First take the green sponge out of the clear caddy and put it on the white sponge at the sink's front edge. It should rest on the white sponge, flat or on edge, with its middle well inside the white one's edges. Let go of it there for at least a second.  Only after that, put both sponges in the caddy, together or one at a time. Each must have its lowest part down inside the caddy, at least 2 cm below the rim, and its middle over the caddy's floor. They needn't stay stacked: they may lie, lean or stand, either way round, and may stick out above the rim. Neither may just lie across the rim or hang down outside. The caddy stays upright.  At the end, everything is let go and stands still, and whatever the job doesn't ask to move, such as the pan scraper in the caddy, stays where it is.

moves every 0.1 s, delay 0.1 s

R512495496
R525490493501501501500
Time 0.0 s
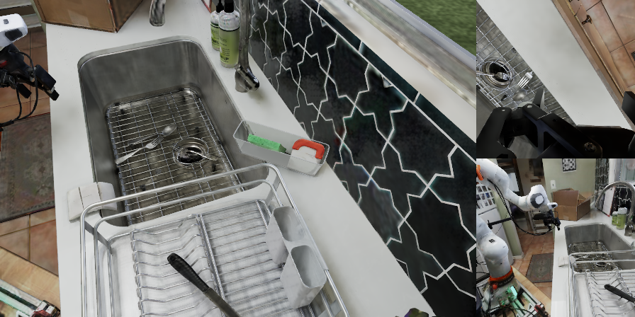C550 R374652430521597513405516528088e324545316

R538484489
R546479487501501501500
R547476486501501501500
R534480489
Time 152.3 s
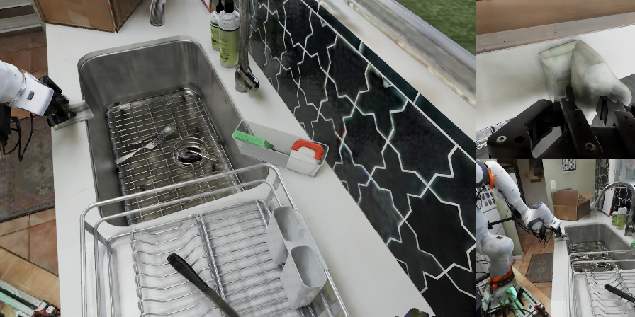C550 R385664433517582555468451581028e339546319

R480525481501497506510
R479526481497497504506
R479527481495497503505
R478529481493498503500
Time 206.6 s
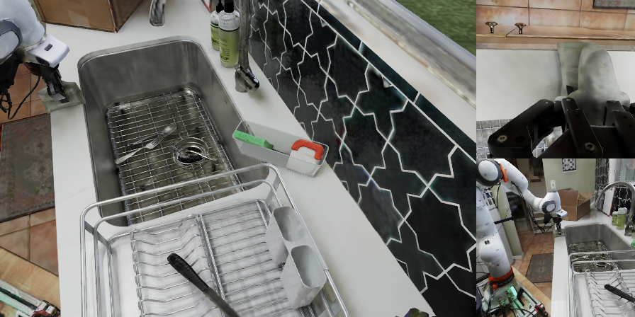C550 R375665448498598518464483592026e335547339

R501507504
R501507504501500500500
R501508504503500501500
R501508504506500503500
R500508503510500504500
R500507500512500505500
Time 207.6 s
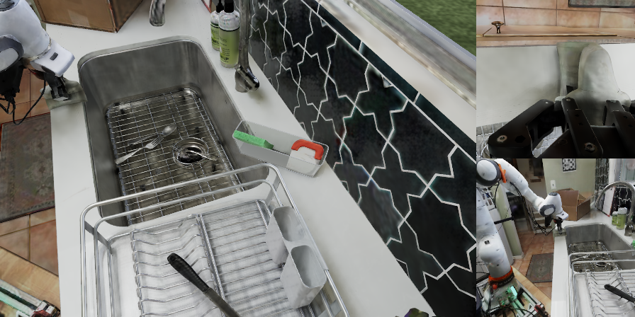C550 R376664450492594533467466588026e334547338

R498508492505498501500
R498508493
R498509493
R498509493
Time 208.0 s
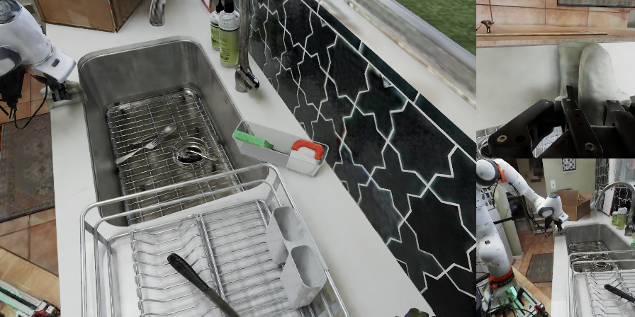C550 R376664450490592539468460586026e334546337

R498509493
R498509493
R498509493
R498509493
R498509493
R498506494496499498500
R497503496492499497500
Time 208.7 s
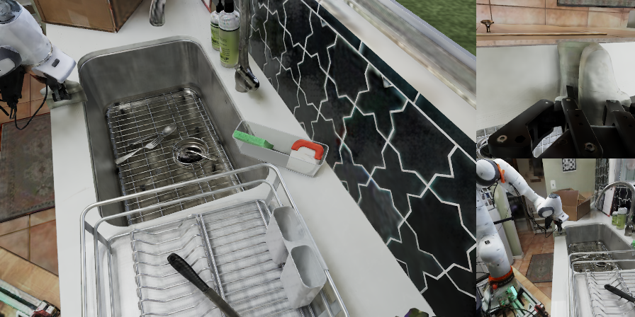C550 R376664450490592539467460586026e334546337

R497501496488499495495
R496500496485500495495
R496500498486500496491
R496502498486501497494
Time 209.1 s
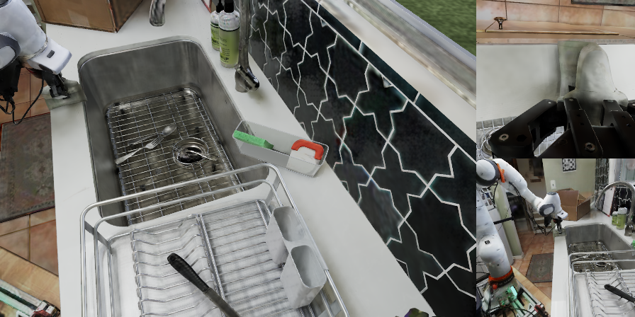C550 R376663450496595530464471589022e333546337

R498504500490501499494
R499504502494501500500
R499509501496501501500
R499512500497501501500
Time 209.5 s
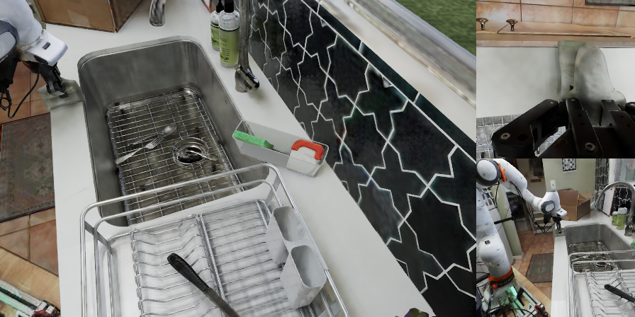C550 R375663450498597522464479591018e334547338

R498516499497500501500
R498520498497500502500
R498523497497500502500
R497526496497500502500
R496527497497500502500
R496529499497500502500
R495529501497500502505
R494529503497500502505
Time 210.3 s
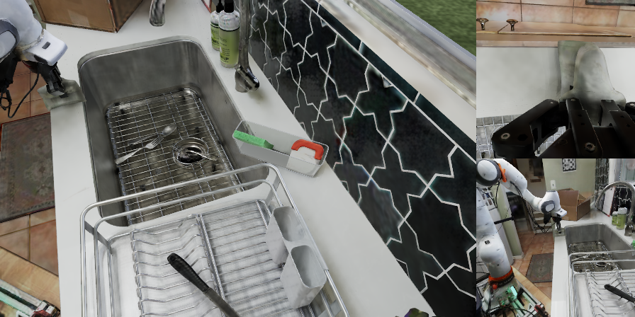C550 R375663450499597522464479591018e334547339

R493529505497500502508
R494525506
R495523504
R496520503
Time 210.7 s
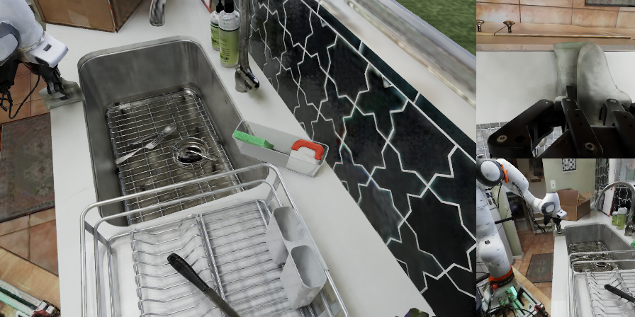C550 R374666452498597522464479591026e335547341

R498517501
R498517500
R498517500
R498517500
R498517500
R498517500
R498517500
R498517500
R497518501
R497519503
R496520505
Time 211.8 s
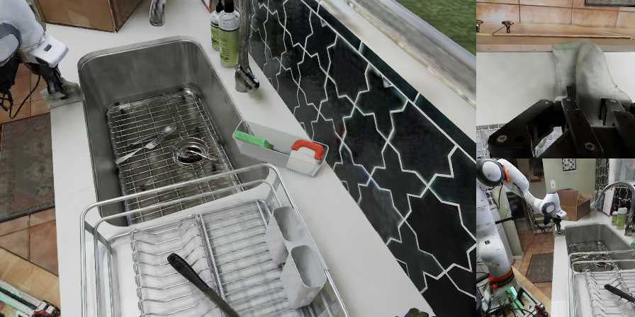C550 R373666452498598522464479591026e336547341

R494520508
R493520511498500501507
R492520513498500502507
R492520514498500502509
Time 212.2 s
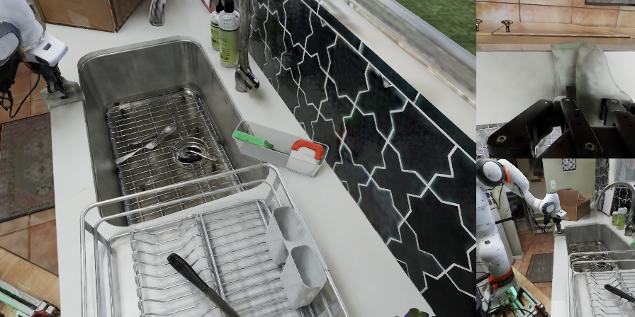C550 R373666453499598522464479591031e336547342

R492520513
R491521513498500502506
R491520514498500502500
R491521512498500502500
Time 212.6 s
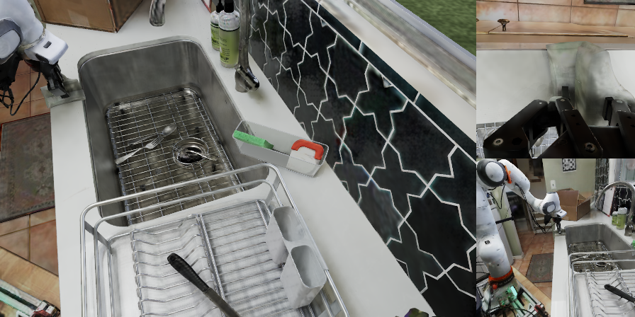C550 R373666455499598522464479591038e337548343

R491521511498500502500
R491521508498500502500
R491521508498500503500
R491521507498500503500
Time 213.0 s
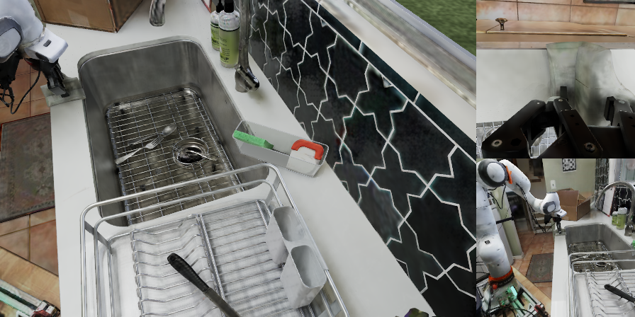C550 R373666457500598522464479591040e337548344

R491521507498500503500
R492521507498500503500
R492521507498500503500
R492521507498500503500
R492521507498500503500
R490521508498500503500
R489522509498500503500
R488522511498500503506
R487522513498499503506
R487522514498499503508
R487523513497500503500
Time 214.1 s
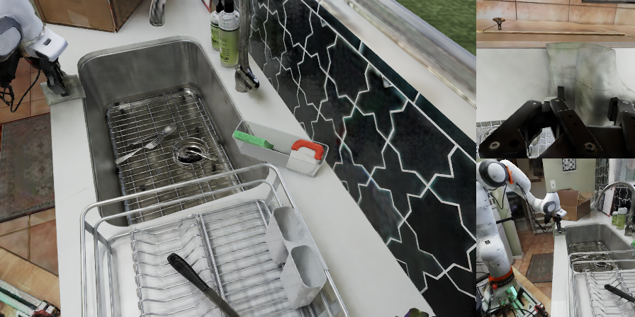C550 R372666458500597522464479591046e337548345

R487523513497500503505
R487524512497500503500
R487524511497500503500
R487524509497500503500
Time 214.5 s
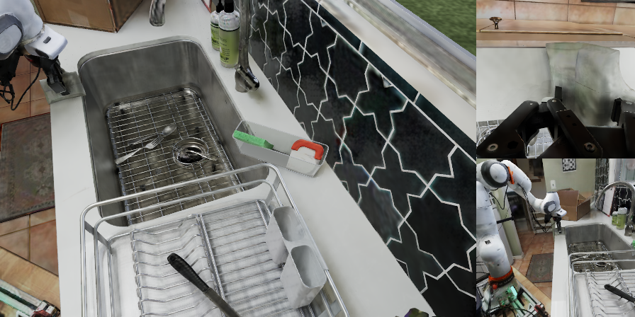C550 R372666460500597522464479591051e338549346

R488524508497500503500
R488523507497499503500
R488523506497499503500
R488523506497499503500
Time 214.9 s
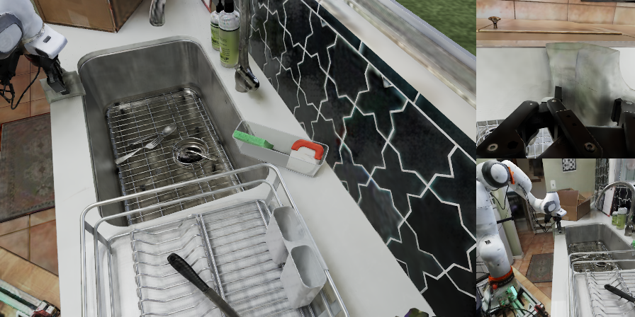C550 R371666461500597522464479591051e338549346

R489523506497500503500
R489523506497500503500
R489523506497500503500
R489523506497500503500
R493517503497499503500
R497511501497499503500
R497503501498499503500
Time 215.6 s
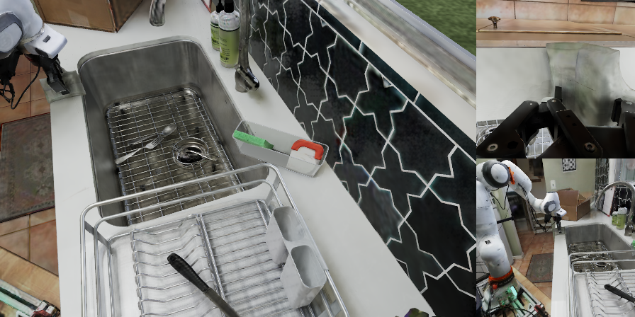C550 R371666461500598522464480591051e338549346

R497496502498499503500
R495494503498499503486
R494492505498499503486
R494493507499500503477
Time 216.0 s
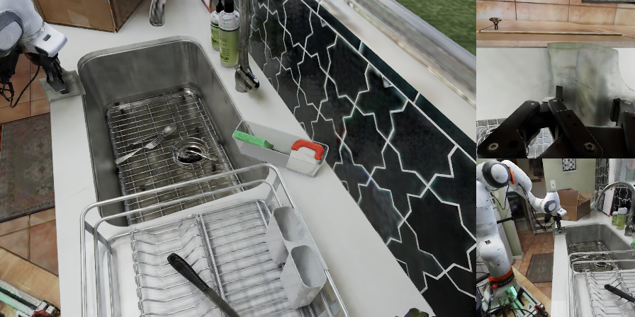C550 R371665461500598521464480591044e338549346

R493494509499500503488
R493496510499500503479
R493497510499500503488
R494499508499500502489
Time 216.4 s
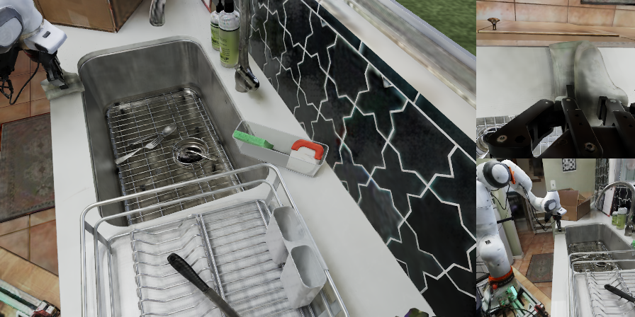C550 R370664463499598521464480591022e339549347

R494501506
R495505504
R496508503
R496511502
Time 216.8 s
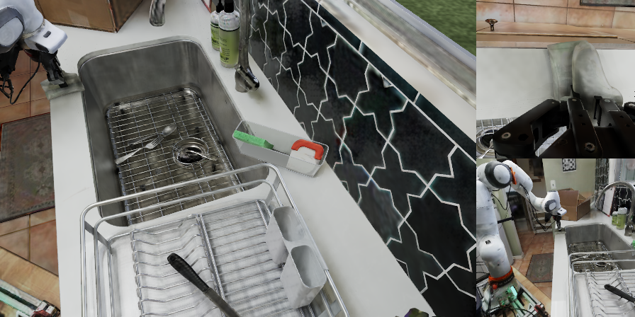C550 R370665463498598521464480591016e339550348

R496514501
R496517500
R495521498
R495521498
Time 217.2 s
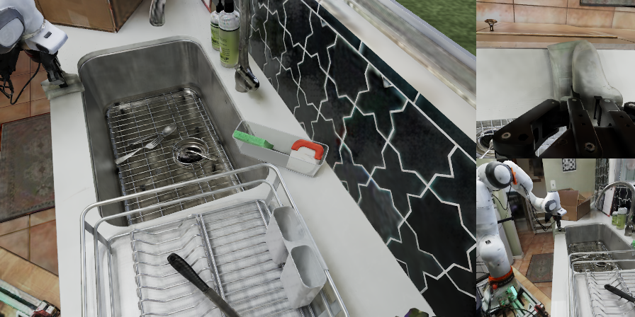C550 R370665464498598521464480591016e339550348

R494522498500501502500
R493524498
R492524499502501503507
R492524500504501504507
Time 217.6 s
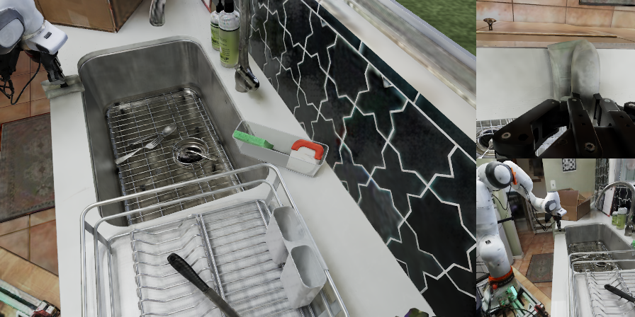C550 R370665464499598522464479591017e339550348

R491523498507500505507
R492521496509499506500
R492520493511499507500
R492520491512498507500
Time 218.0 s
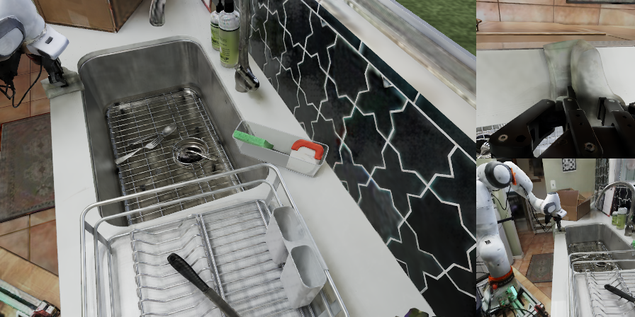C550 R369665466495595530466470589024e339549348

R492520489513498507500
R492520488513498506500
R492520487512498505500
R492520487510498505500
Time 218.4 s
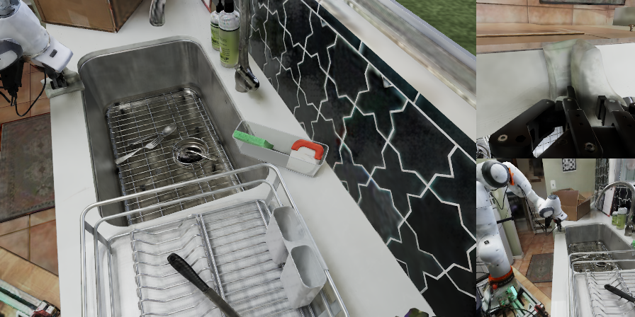C550 R369665466489588546469453583025e338549346

R491521487506498503500
R491522487501497502500
R491522488498497501500
R491522488497497501500
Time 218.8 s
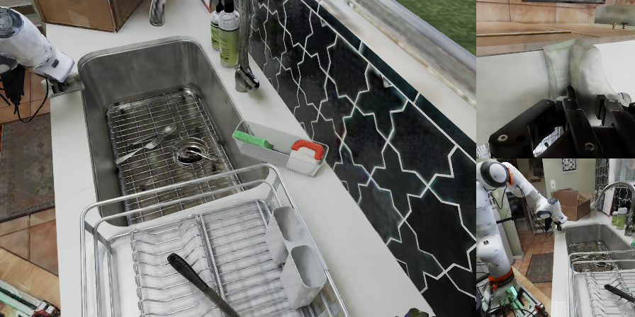C550 R370664466487583554471445578024e337548345

R491522488497497501500
R491522488497498501500
R491522488497498501500
R491522488497498501500
R492522488497498501500
R492522488497498501500
R492522488497497501500
R492522488497497501500
R492522487501498502500
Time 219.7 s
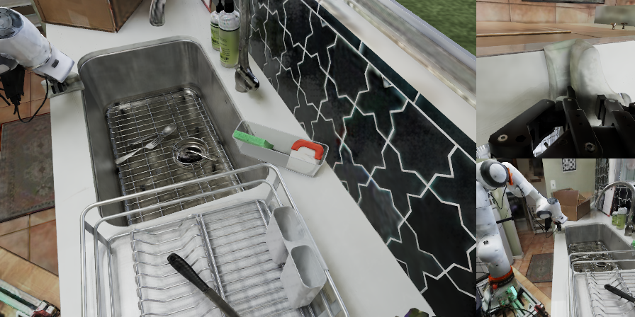C550 R369664466487583554471445578024e337548345

R492522486505498504500
R492522485508497505500
R492522484510497505500
R492522484511497506500
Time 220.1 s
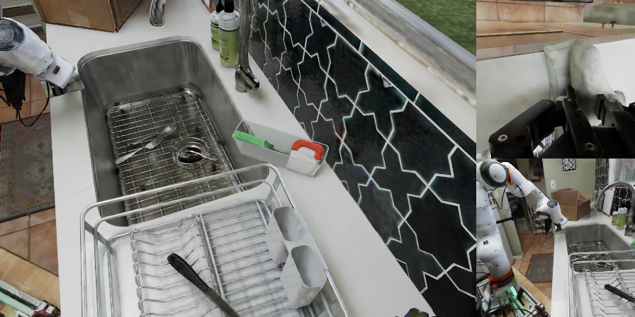C550 R369664466485578561473437573024e337548345

R491522483511496507500
R491522483511496506500
R491522482510496506500
R491522482508497505500
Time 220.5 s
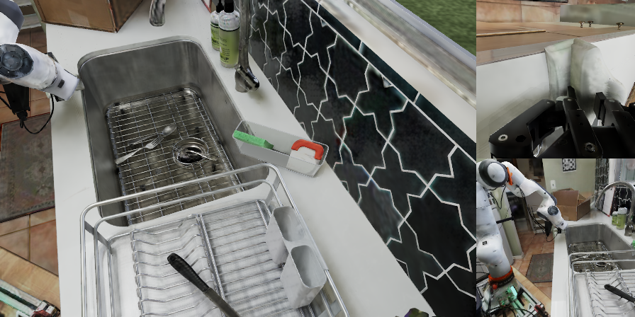C550 R369663466480567572477425562024e338548344

R491522482507497504500
R491522483504497503500
R491523483501497501500
R491523484
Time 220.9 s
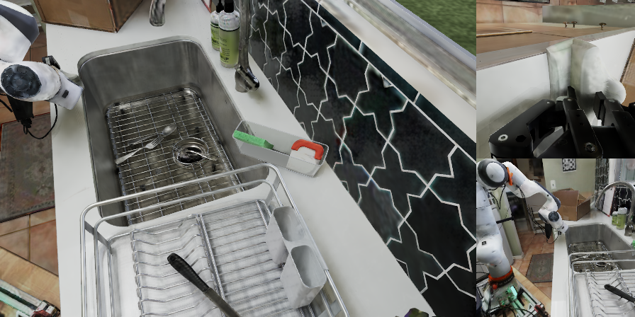C550 R370663465477558578479419555024e339548344

R491523484497498500500
R491523484497498500500
R491523484497498500500
R492523484497498500500
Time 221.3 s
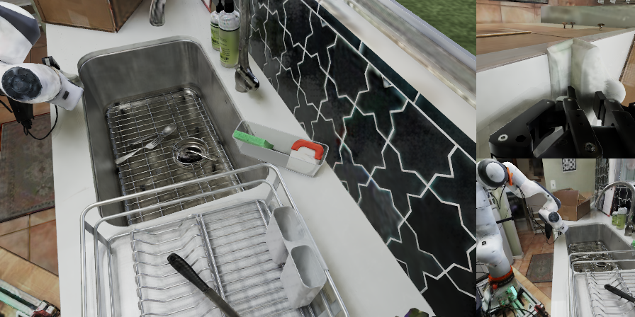C550 R369663465477558578479418554024e339548344

R492523484497498500500
R492523484497498500500
R492523485497498500500
R492523485497498500500
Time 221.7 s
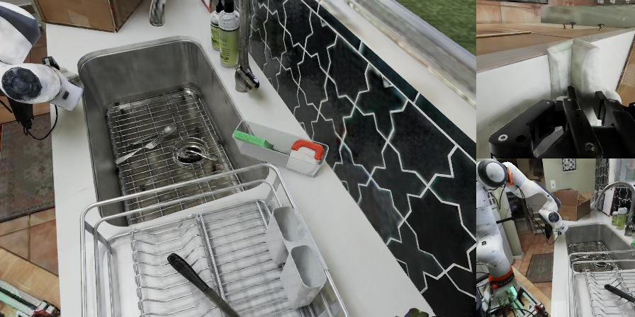C550 R369663465477558578479418554024e339548344

R492523485497498500500
R492523485497498500500
R492522485497498500500
R492522485497498500500
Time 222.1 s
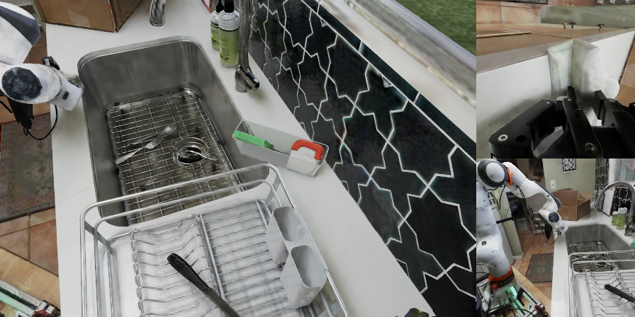C550 R369663465477558578480418554024e339548344

R492523485497498500500
R492523485497498500500
R492523485497498500500
R492522485497498500500
R493522485497498500500
R493522485497498500500
R493522485497498500500
R493522486497498500500
R493522486497498500500
R493522486497498500500
R493522486497498500500
R492523485497498500506
R492524485497498500506
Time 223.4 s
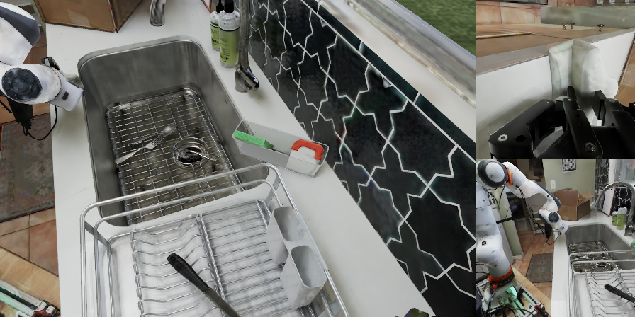C550 R369663465476557578480418554025e339548343

R491525485497498499508
R492527484496498499500
R491527484496498499507
R491528484496498499500
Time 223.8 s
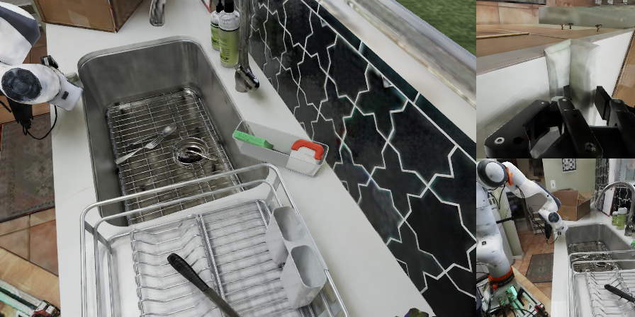C550 R369663465476557579480418553033e338548343

R491527485496498499506
R492528485496498499500
R492528486496498499500
R492529486495498499500
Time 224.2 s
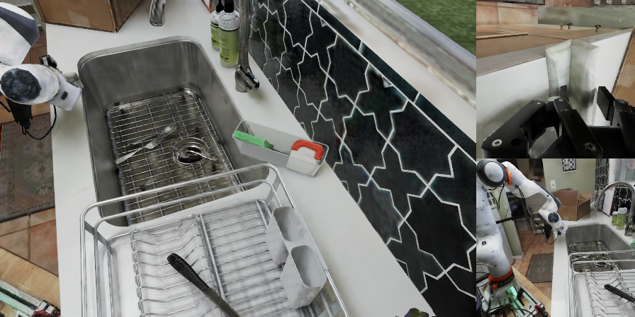C550 R368662465476556579480417553039e338548343

R492528486495498499500
R493528486495498499500
R493528487495498499500
R493528487495498499500
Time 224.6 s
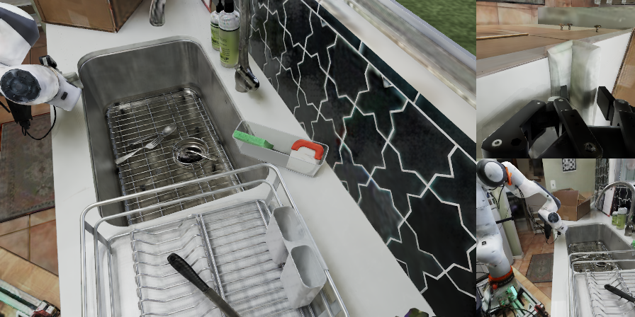C550 R368662465476556579480417553040e338548343

R493528487495498499500
R493528487495498499500
R493528487495498499500
R493528487495498499500
R493528487495498499500
R493528487495498499500
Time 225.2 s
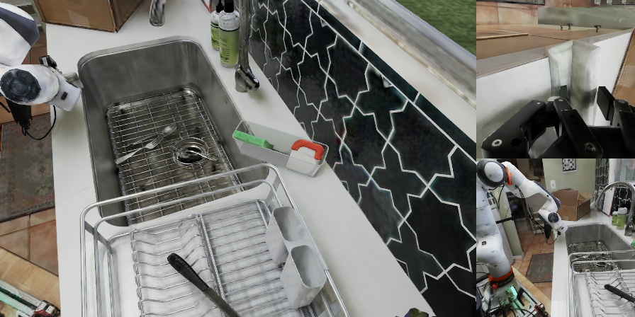C550 R368662465476556579480417553040e338548343

R493528487495499499500
R493528487495499499500
R493528487495499499500
R493528487495499499500
R495525489495499499500
R497522490494499498500
R497520492491498497500
R497518494488499496500
R498517495485499495500
R498516496484500495500
R498515495487500496500
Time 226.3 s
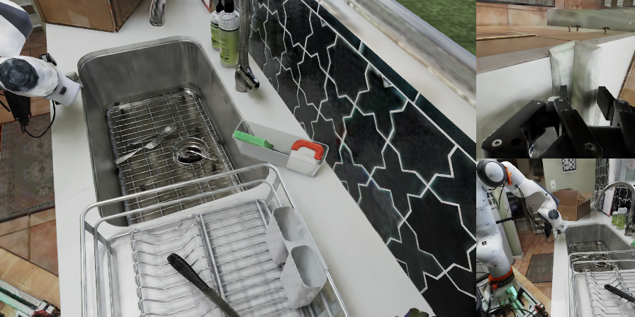C550 R368663465477563574477422558040e337548343

R498515495491500497500
R498514495494500499500
R498514495496500499500
R498514495496500499500
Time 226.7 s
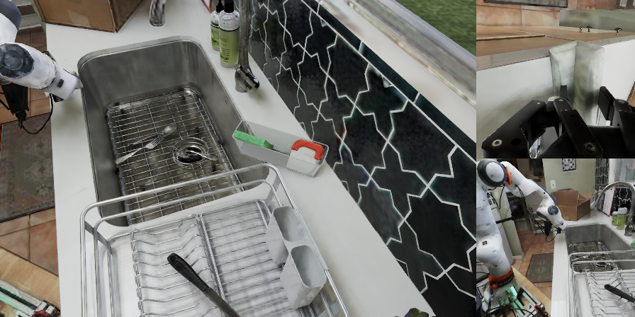C550 R368663465478568570475427563040e337548343

R498514495497500499500
R498514495497500499500
R499514495497500500500
R499514495497500500500
R498514495497500500500
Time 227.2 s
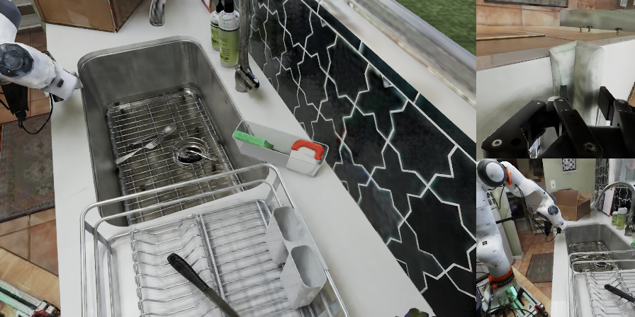C550 R368663465478568570475427563040e337548343

R498514495497500500500
R498514495497500500500
R498514495497500500500
R498514495497500500500
R499514495493500498500
R499513495489500497500
R499513496486500495500
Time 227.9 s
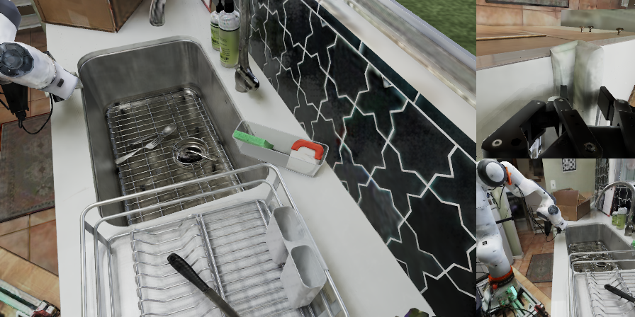C550 R368663464479570569474428565040e337548343

R497510499486500495500
R496506502487500495496
R497506503487501495500
R498506503491501497500
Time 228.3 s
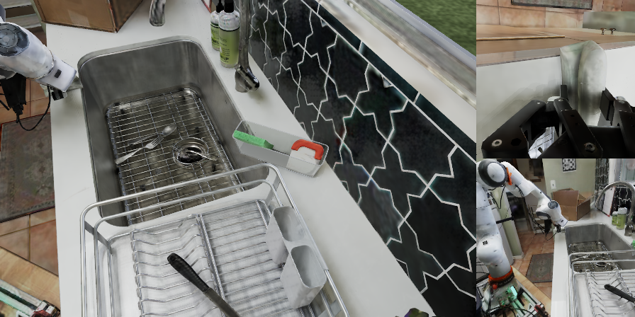C550 R368665463482579558470439574038e336548344

R498505503494501499500
R498505503
R498505503
R498506503
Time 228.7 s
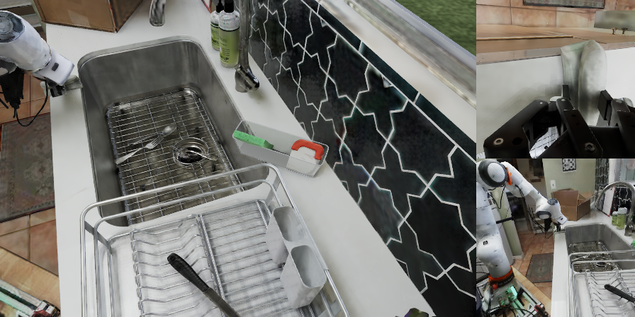C550 R368665464485583554470444577035e336548344

R498506503
R498505502
R498505502
R498505502
R498505502
R499502501
R501499500
R501497498
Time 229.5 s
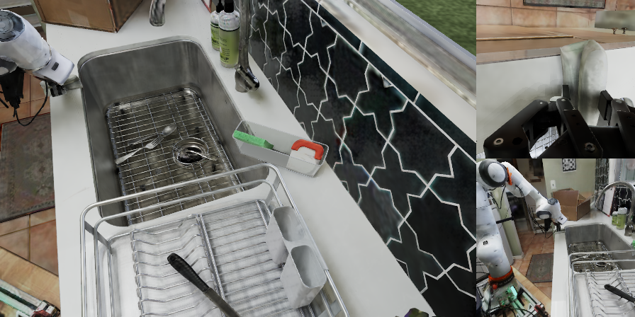C550 R368665464485583553470445578035e336548344

R502494496
R502494496
R502494496
R501494496
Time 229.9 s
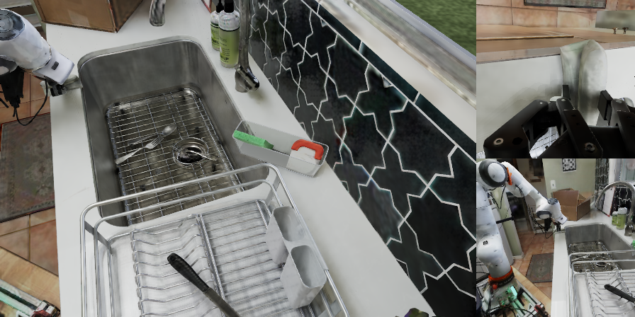C550 R369665464485584553470445578035e336548344

R501494496
R501495497
R501495497
R500496498
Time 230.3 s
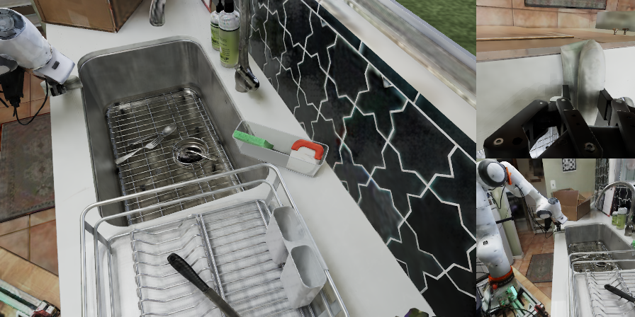C550 R369664463484584552470445578035e336548344

R500497499
R499498499
hold
hold
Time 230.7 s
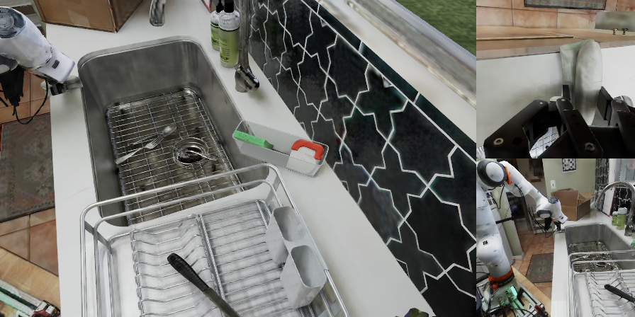C550 R369664463484584553470445578035e336548343

hold
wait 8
R499500502496501496500
R499500504491502492500
R498500506488503489492
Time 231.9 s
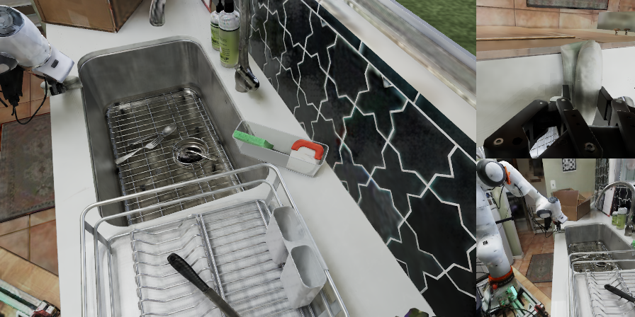C550 R369664463485585550469448580035e336548343

R497499508488504488492
R497499509492503491488
R497500510495502495495
R498501510498501499492
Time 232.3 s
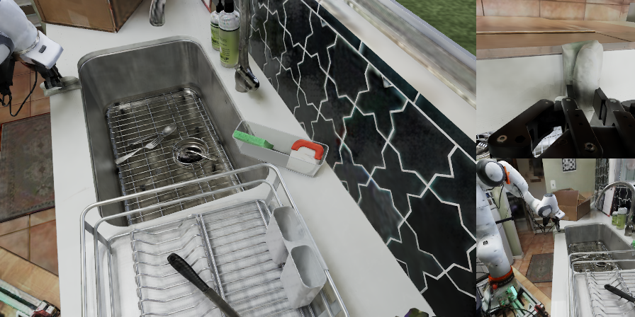C550 R368663463497592539466462586024e335548343

R499502510
R499502510
R498503510
R498503510
